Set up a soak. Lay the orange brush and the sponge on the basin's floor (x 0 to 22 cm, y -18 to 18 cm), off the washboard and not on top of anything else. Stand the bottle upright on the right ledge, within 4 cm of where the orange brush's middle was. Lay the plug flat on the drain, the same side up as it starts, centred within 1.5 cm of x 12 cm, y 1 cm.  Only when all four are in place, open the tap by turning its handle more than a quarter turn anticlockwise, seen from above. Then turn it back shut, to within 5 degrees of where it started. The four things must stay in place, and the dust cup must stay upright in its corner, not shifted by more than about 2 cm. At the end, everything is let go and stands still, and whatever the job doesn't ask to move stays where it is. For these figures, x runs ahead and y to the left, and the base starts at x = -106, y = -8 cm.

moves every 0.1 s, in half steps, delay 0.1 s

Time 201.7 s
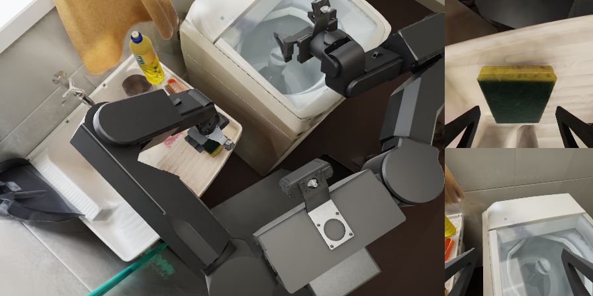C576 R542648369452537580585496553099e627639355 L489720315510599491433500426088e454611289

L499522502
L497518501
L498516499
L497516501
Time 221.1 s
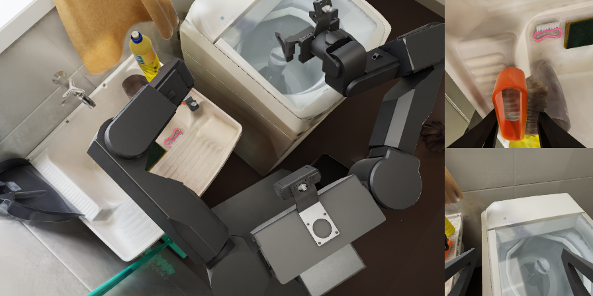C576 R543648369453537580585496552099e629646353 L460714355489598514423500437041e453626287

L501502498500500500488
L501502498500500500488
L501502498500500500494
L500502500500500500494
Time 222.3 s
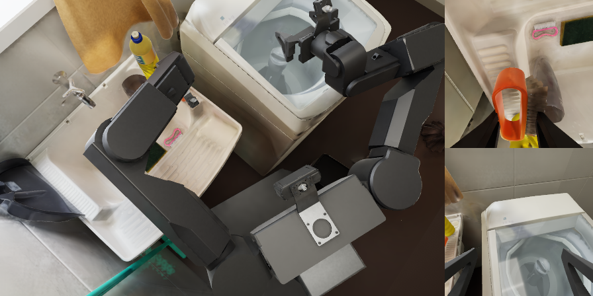C576 R543648369453537580585496552099e629646353 L461706354488598514423500437038e454620284

L499498497
L499498497
L499498497
hold
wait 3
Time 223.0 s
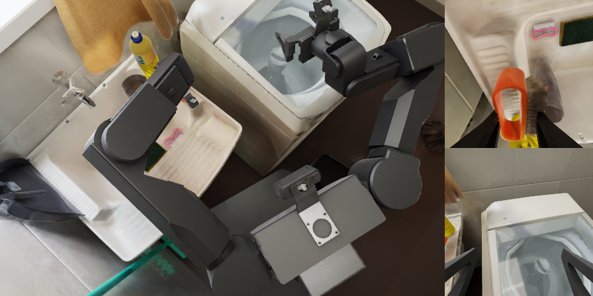C576 R543648369453537580585496552099e629646353 L461706354488598514423500437038e454620284

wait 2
L484500480500494500500
L466498458501488498500
L454500447504484497500
L454502447504482497500
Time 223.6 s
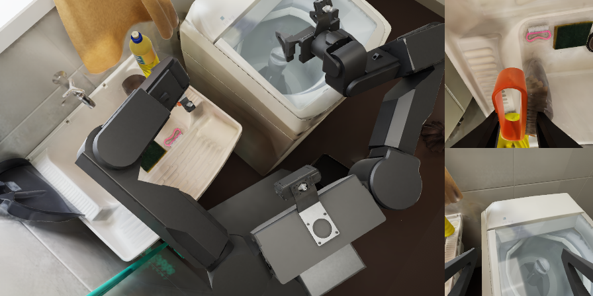C576 R543648369453537580585496552099e629646353 L456706348488598513427500432038e450620280

L459506446504484497500
L455516453504482497500
L451526460504478497500
L455534466504478497500
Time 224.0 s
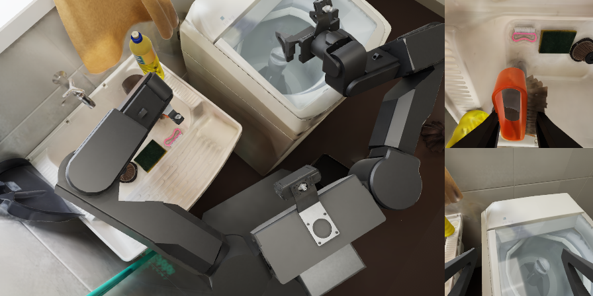C576 R543648369453537580585496552099e629646353 L445706338487598515438503422038e440622270

L461554476503476495500
L459570480501474494500
L463562489500478496500e480542503
L455558494502474496500e486534504
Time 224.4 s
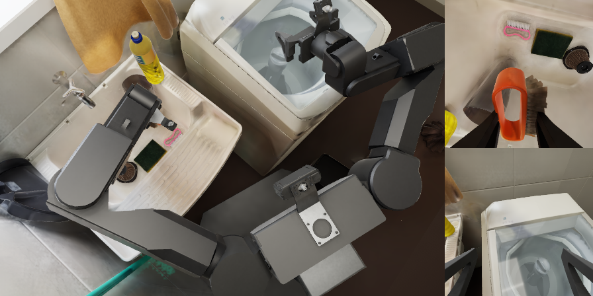C576 R543648369453537580585496552099e629646353 L438714333487598515452507413038e433628265

L448562499504470500500
L450566495501472498500
L455574494499476497500
L459568505504476497500e500536521
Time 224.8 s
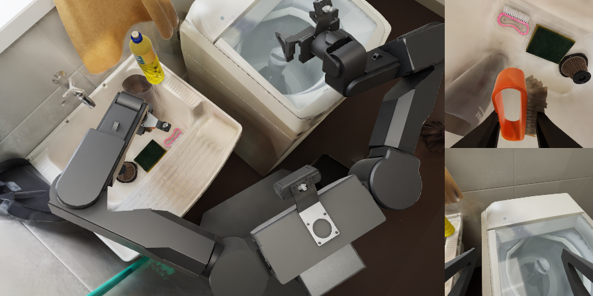C576 R543648369453537580585496552099e629646353 L430723331485598515466509406038e430634265

L457576504502476496500e503534527
L458554493497486505500
L477558504498490504500
L483570511500490500500
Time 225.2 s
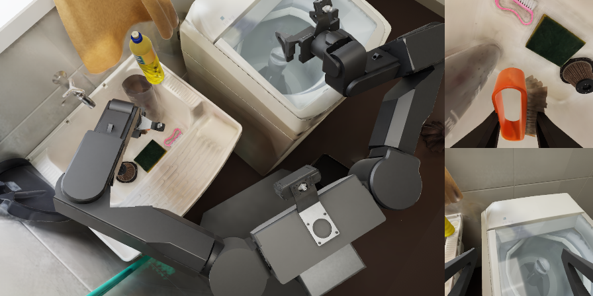C576 R543648369453537580585496552099e629646353 L423734332484597516480513403038e430640268

L477588513498488499500e520544550
L483562507498492499500e523522545
L477556505496496507500
L479568514499494502500
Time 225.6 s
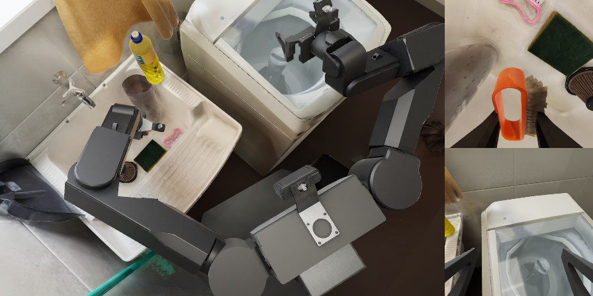C576 R543648369453537580585496552099e629646353 L420745334485597516486514402038e432645274

L483590514497494501500
L488566505e529536548
L484558507498496504500e535530549
L476556514498498508500
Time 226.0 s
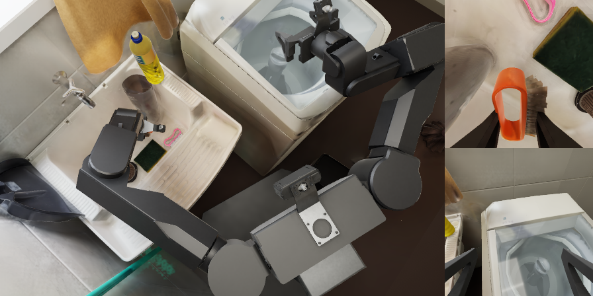C576 R543648369453537580585496552099e629646353 L418758336486598515490514402038e435653281

L477560521
L491564504
L488550498494502506500
L488538505
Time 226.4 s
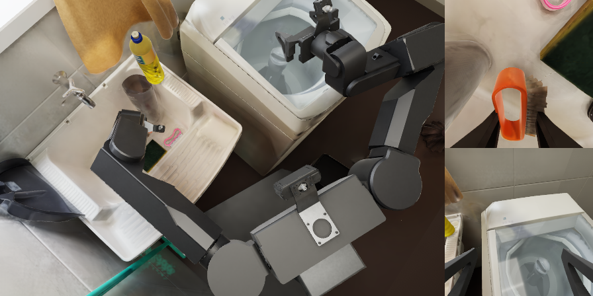C576 R543648369453537580585496552099e629646353 L416766339486598517492516402038e444658290

L484536500495504509500
L487530502495504509500
L486524501493508512500
L493524505e520532513
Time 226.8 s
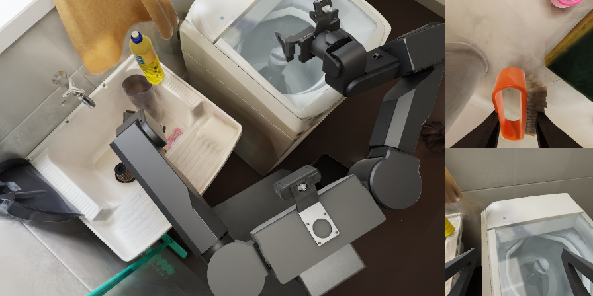C576 R543647369453537580585495552099e629646353 L415770340484598516492515401038e456662300

R497506501 L496528503e520534513
R498508499 L498528504498504504500
R496502498 L505528507
R496502498 L502526508
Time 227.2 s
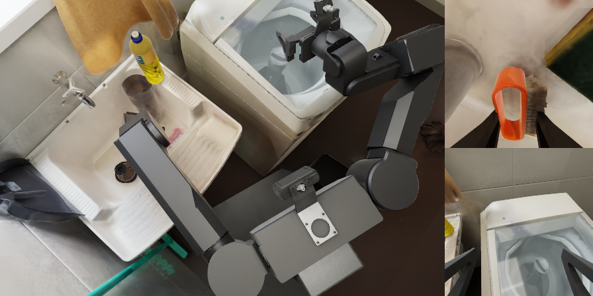C576 R544647369453537580585496552099e629647352 L414773339484598515493514401038e457665301

R494506499 L503520506
R496504498 L503514506
L503512506
L503508506
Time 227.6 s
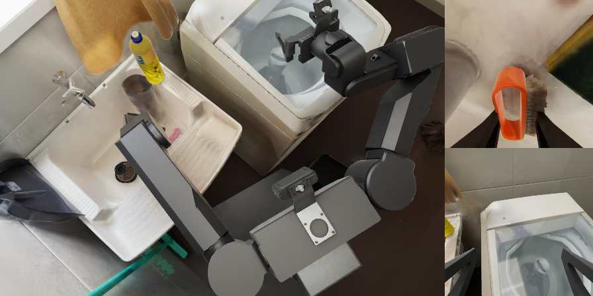C576 R543648369453537580585496552099e629648352 L414775339484598516493515401038e457667301

L503508506
L505510503
L503510499
L503508499
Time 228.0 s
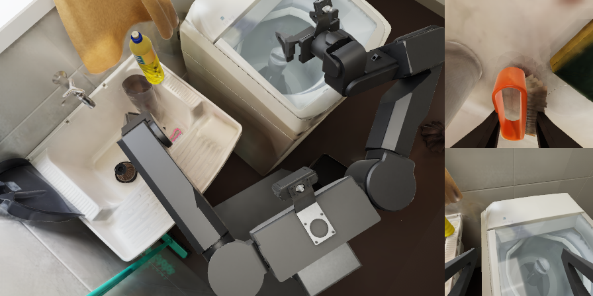C576 R543648369453537580585496552099e629648352 L414775340484597516492515401038e458667301

L502504501
hold
hold
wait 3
L500502500500500500518
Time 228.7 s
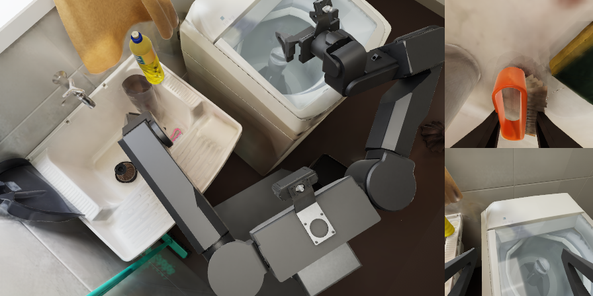C576 R543648369453537580585496552099e629648352 L414775340484597516491514401038e458668302

L500502500500500500517
L500502500500500500512
hold
hold
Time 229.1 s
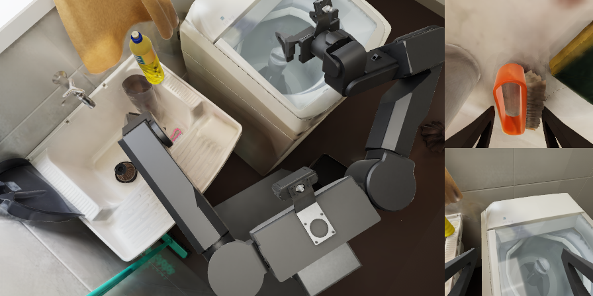C576 R543648369453537580585496552099e629648352 L414775340484597516491514401054e458667302

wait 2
L502478496
L503452495
L507418488501502503500
L507394488e475386466
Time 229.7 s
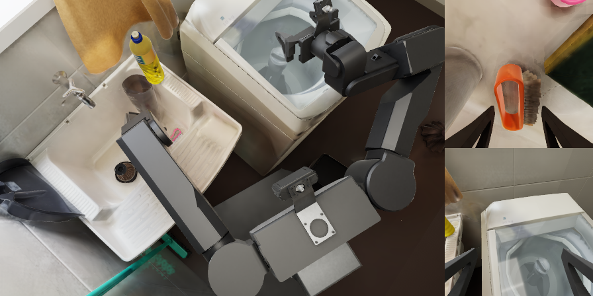C576 R543648369453537580585496552099e629648352 L415771339484597516491514401054e458662301

L519390474503504504500e471376450
L531396469507502499500
L540396465503508504500
L541394468504510505500
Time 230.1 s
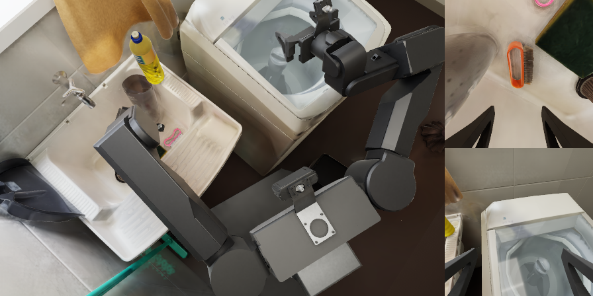C576 R543648369453537580585496552099e629648352 L417749336478596519487516402054e455640293

L539392471506514510500e494394428
L538394473507518516500e491402420
L550410484514520512500
L547422489513526518500
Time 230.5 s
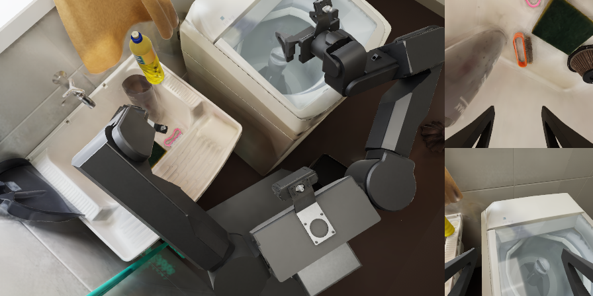C576 R543648369453537580585496552099e629648352 L422728332469591527475519405054e456620282

L545432488512526520500
L544432490511524522500e509448446
L544430495511526522500e508452445
L547430501515526518500
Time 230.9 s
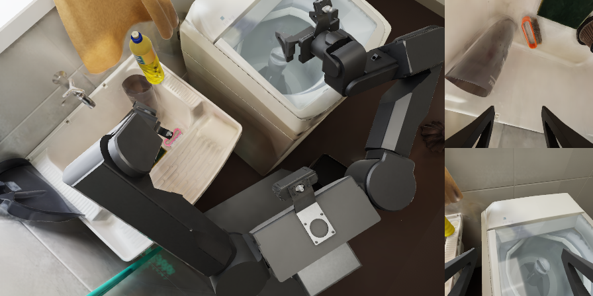C576 R543648369453537580585496552099e629648352 L429714332459582540454520413054e460609273

L539432503514524521500
L540434506513524523500
L542436519514526524500e512472466
L545436522513528523500e506478464
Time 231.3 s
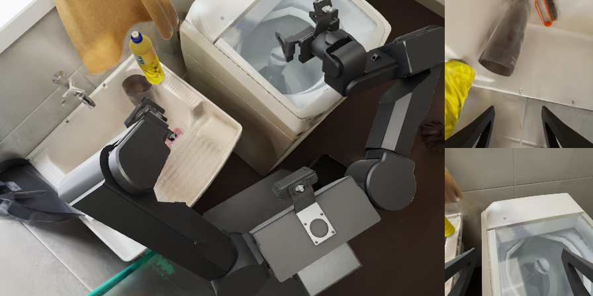C576 R543648369453537580585496552099e629648352 L435700334454570555437518424054e464602267

L544440529514526519500
L535438531515524522500
L538440539514524524500
L543442542514526524500e508492489
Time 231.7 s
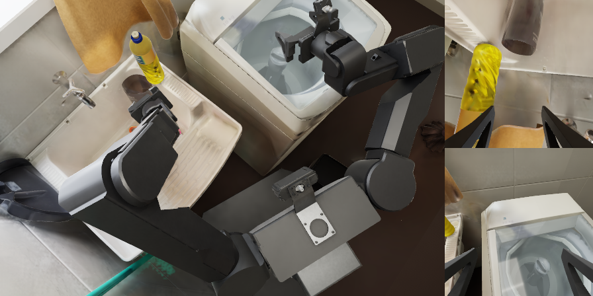C576 R543648369453537580585496552099e629648352 L441689341454556569422513438054e466598264

L541440541514526524500e499496486
L538444539515524518500
L527454531513518518500
L522458526512514516500
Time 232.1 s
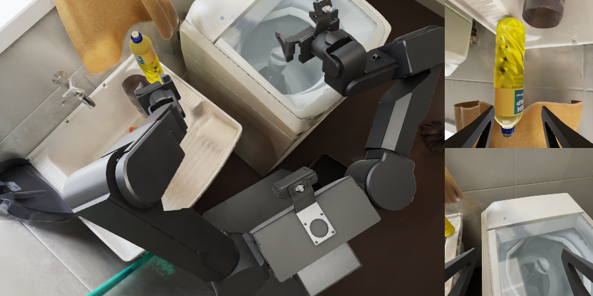C576 R543648369453537580585496552099e629648352 L448679349459543581411503454054e468597263

L518470517507510508500e491500488
L505480507e483502486
L501486503
L496492500
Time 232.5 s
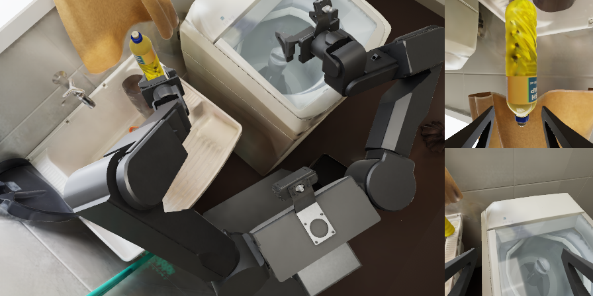C576 R543648369453537580585496552099e629648352 L452675352462538584409500459054e468597263

L496492500
L496494500
L497496501
hold
hold
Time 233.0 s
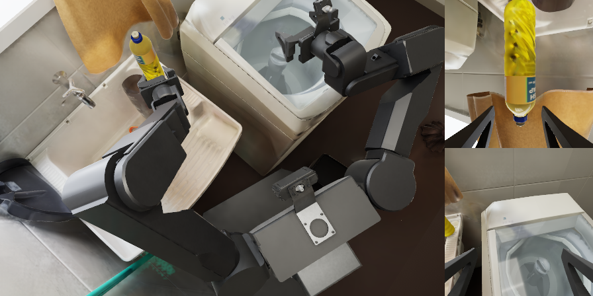C576 R543648369453537580585496552099e629648352 L451675352462538584409500459054e468597263

hold
L488508521502500501536
L479518543502500501536
L470532559500498500522
L474538559e471550548
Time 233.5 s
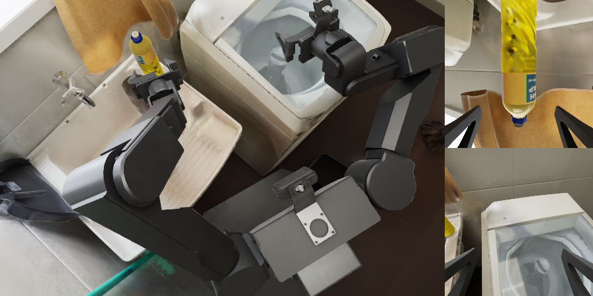C576 R543648369453537580585496552099e629648352 L448675357462536585409501459087e466599265

L484526541e471538528
L491520534
L485518531
L490518526
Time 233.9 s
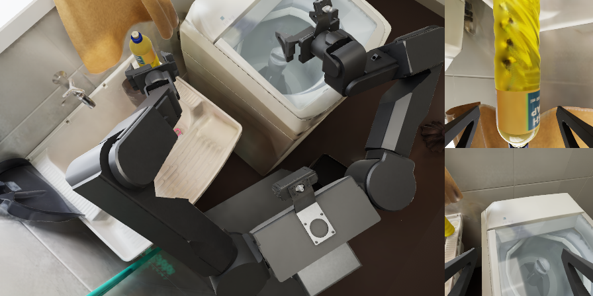C576 R543648369453537580585496552099e629648352 L444678365461536585409500458089e462605271

L495522522e481528514
L499520522e479528514
L498524520
L492518510
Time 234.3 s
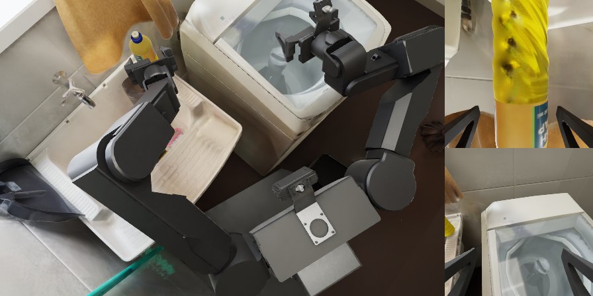C576 R543648369453537580585496552099e629648352 L443680370462536585409500459089e460609274

L495514509
L497518510
L498520512e480524507
L499522515e477528508
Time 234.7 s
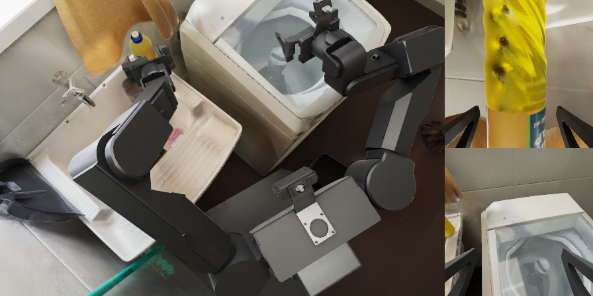C576 R543648369453537580585496552099e629648352 L441681372461535585409499459089e459611275

L498522512
L499514506
L501510503
L504510500
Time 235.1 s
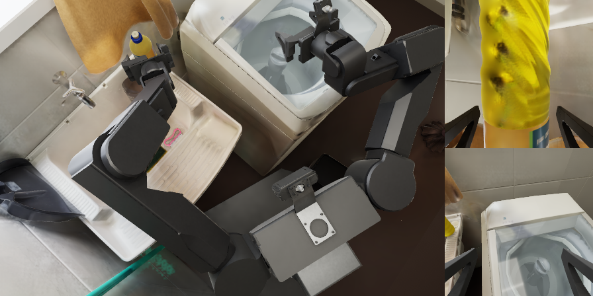C576 R543648369453537580585496552099e629648352 L440682373461536585409500458089e456613276

L504512500
L504512500
L504512500
L504512500
L503510499
L502506501
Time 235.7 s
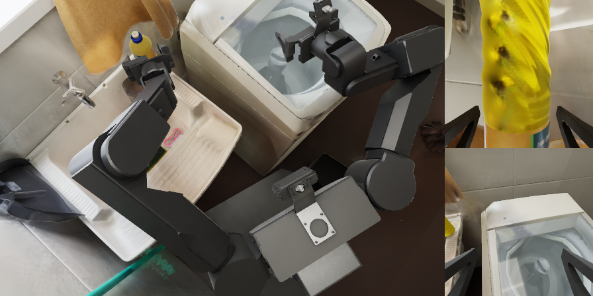C576 R543648369453537580585496552099e629648352 L440683373461536585409500458089e456614276

L502504501
L502504501
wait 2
L500502500500500500491
L500502500500500500491
L500502500500500500482
L500502500500500500482
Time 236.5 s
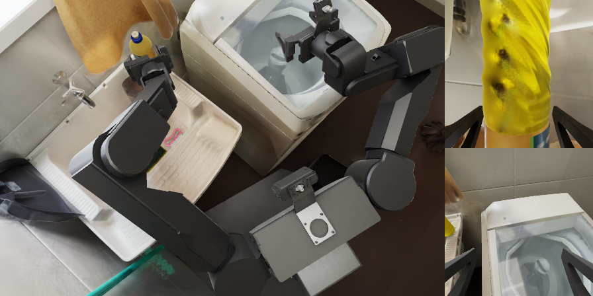C576 R543648369453537580585496552099e629648352 L440683373461536585409500458077e456614276

L500502500500500500482
L500502500500500500482
L500502500500500500482
L500502500500500500482
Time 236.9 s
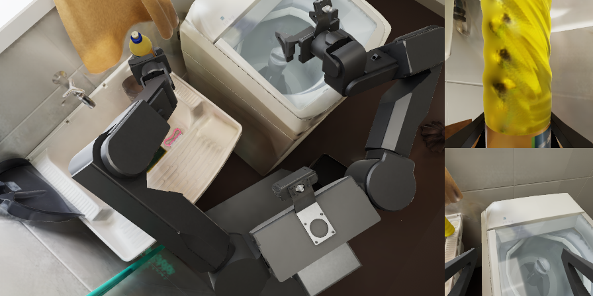C576 R543648369453537580585496552099e629648352 L440683373461536585409500459055e456614276

L500502500500500500491
L500502500500500500491
L514488487500500500491
L529474477
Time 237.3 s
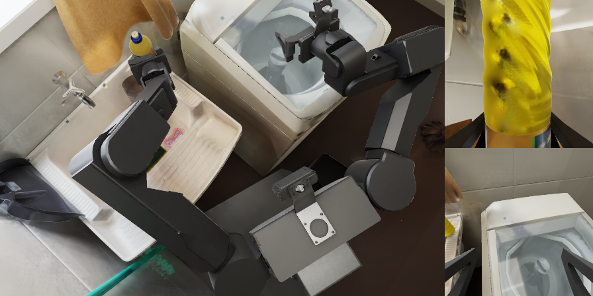C576 R543648369453537580585496552099e629648352 L440683373461536585409500458055e456613276

L553476461
L568476455
L560476465502506501490
L558476466e496484475
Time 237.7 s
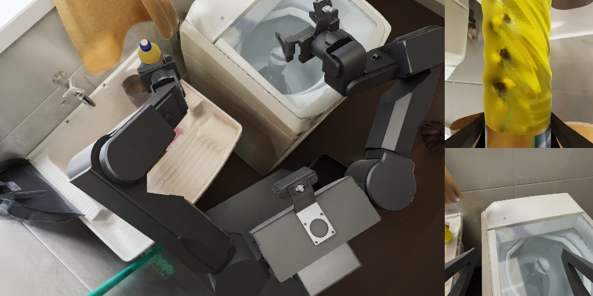C576 R543648369453537580585496552099e629648352 L448683366461539583409500458055e457610273

L552478463e493488476
L554480468505504498490
L533482477
L530480482
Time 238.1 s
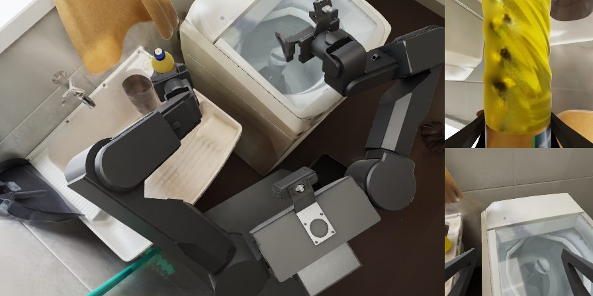C576 R543648369453537580585496552099e629648352 L457683360461539583409499458055e457609271

L528482483
L528482486505502503490e492498489
L525482488e491502491
L525490491504504497490
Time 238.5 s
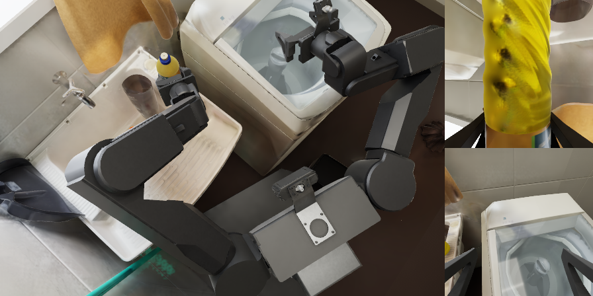C576 R543648369453537580585496552099e629648352 L461682356460538584409498458055e457609270

L510496490
L506500494
L505502496
L505506496
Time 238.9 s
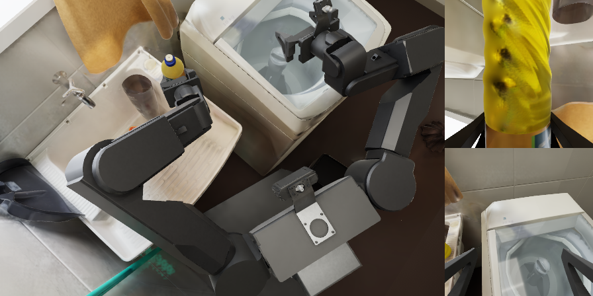C576 R543648369453537580585496552099e629648352 L463683355462538584409499459055e456609270

L505500496e485514499
L504498497e484512496
L504500497
L504500497
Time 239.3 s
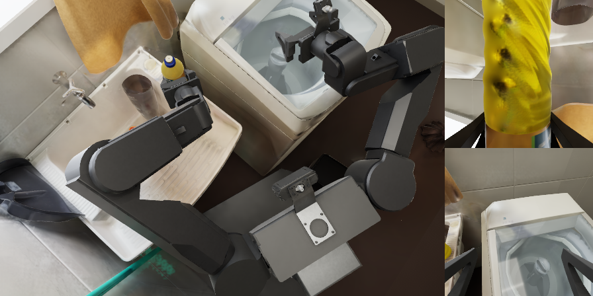C576 R543648369453537580585496552099e629648352 L463683355461538584409499458055e454611270

L504500497
L504500497
hold
hold
hold
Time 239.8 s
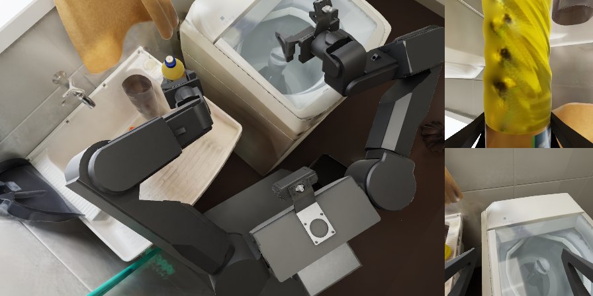C576 R543648369453537580585496552099e629648352 L464683355461537584409499458055e454611270

hold
hold
L500500500502500501531
L500500500502500501531
L500504500498500499521
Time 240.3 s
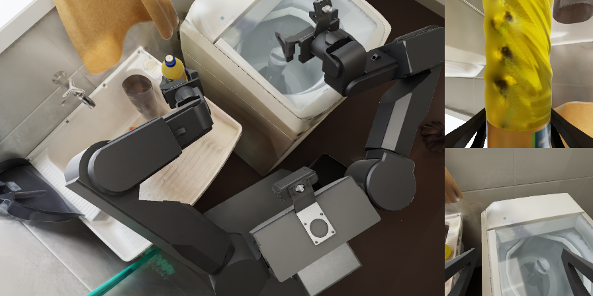C576 R543648369453537580585496552099e629648352 L464682355461536585409500459072e454611270

L498506499
hold
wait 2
L507492479
L516482459
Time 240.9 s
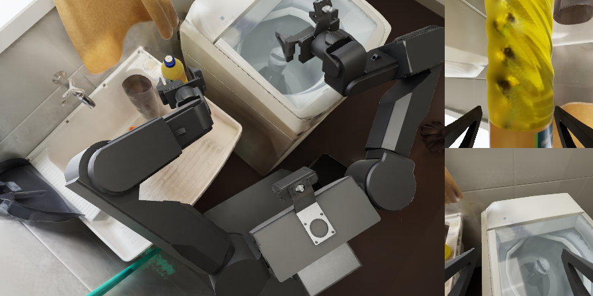C576 R543648369453537580585496552099e629648352 L464683354461537584409500458084e454610269

L519478437498504499500
L512472432497510501500
L502482442497508501500
L476496457496512500500
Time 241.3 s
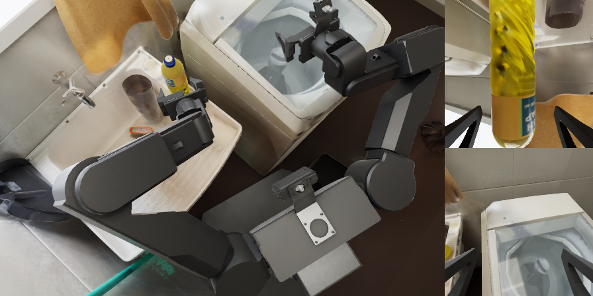C576 R543648369453537580585496552099e629648352 L466679343464539585408500461084e451607261

L451512464491516500500
L427516455488510498500
L431520471487516499500
L431522485487518499500
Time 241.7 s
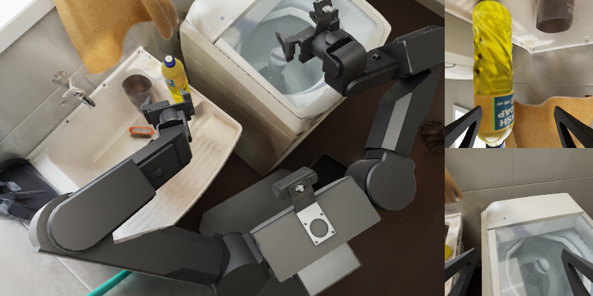C576 R543648369453537580585496552099e629648352 L458681337477544587403498475084e443608248

L425524491489510499500
L423518515493508501500
L432522536490516501500
L431524538491510500500
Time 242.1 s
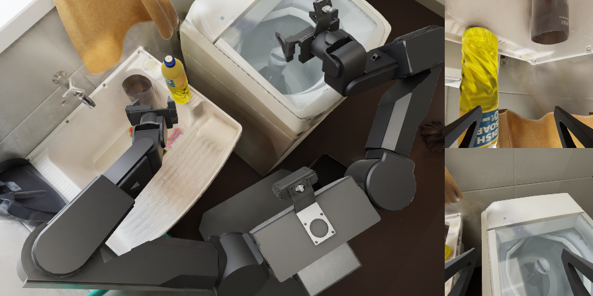C576 R543648369453537580585496552099e629648352 L449686337492552585400497492084e437612240

L428534543491506500500
L443540551488512500500e497524551
L443540558490512501500e502526563
L453536565493512505500
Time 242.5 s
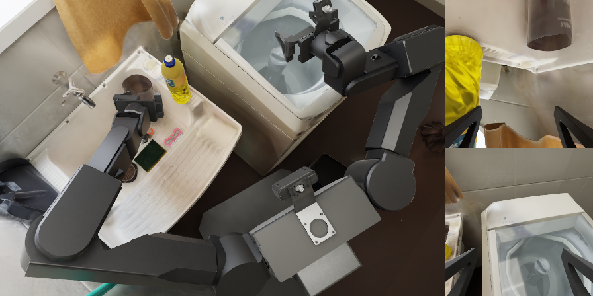C576 R543648369453537580585496552099e629648352 L440692345504558581400500504084e435616246

L462538568491508504500
L471538569491508504500
L484530571496508503500
L486526563498506504500
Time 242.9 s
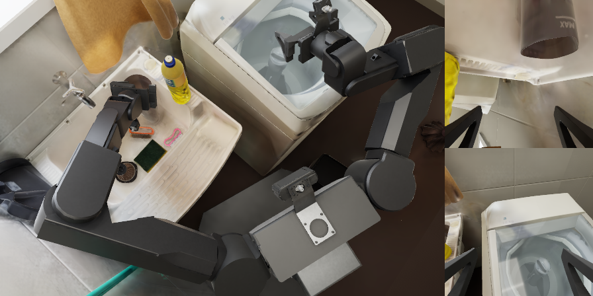C576 R543648369453537580585496552099e629648352 L436700356510564576401500513084e436622259

L489524553
L494518545499502502500
L500512534497504501500
L497512530
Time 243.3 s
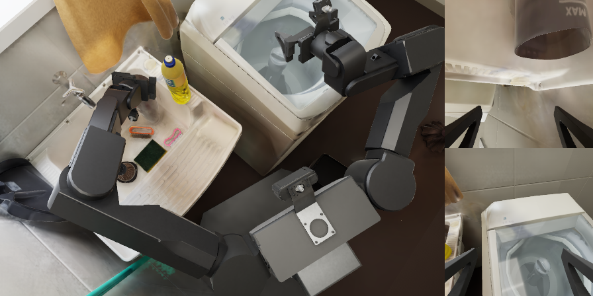C576 R543648369453537580585496552099e629648352 L435705364513565575401500517084e438627268

L496510528
L501512523500502500500
L503512520
L500510521499502502500
